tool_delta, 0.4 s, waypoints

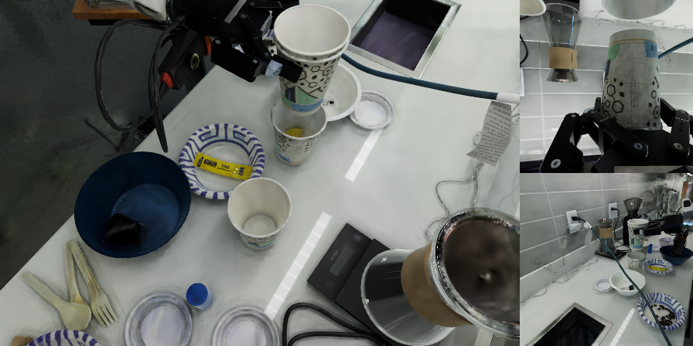R 64 296 319, 90 17 -40, 40 3 92, 82. Camera 540, 0 89 46, 100 0 0

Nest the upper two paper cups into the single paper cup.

R498499498498498504501
